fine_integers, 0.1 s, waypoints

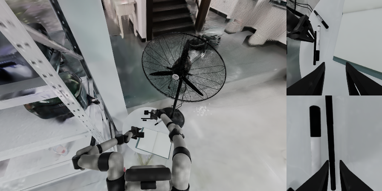R 583 -62 14, 9 35 -93, 99 -9 6, 18. L 407 49 99, 45 -62 -64, -79 6 -61, 35. Camera -73 2 1182, 64 1 -77, -3 -100 -3
58281,-6219,1372,-21386,-19718,-4559,1768,40664,4902,9864,16849,-22839,13237,3497

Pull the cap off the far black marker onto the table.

58095,-6146,1247,-21310,-19718,-4475,0,40680,4955,9842,16875,-22944,13101,3489
